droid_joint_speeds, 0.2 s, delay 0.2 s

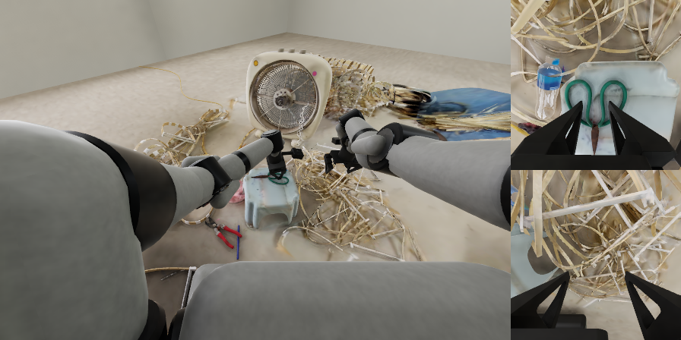R joints -49 -5 28 -29 -48 68 -38, 592 -285 187, 8 0 -100, 3 -100 0, 89. L joints -39 -5 -42 -55 -34 38 -67, 593 -37 168, 2 -23 -97, -100 -10 0, 42. Torso joints 11. Base. Camera 65 60 733, 70 0 -72, 0 -100 0

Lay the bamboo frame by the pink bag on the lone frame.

[0.00, 0.00, 0.00, 0.00, 0.00, 0.00, 0.00, 0.01, -0.16, 0.24, -0.20, -0.54, 0.25, 0.34, -0.17, 0.51, 0.000, 0.000, 0.000, 0.00]
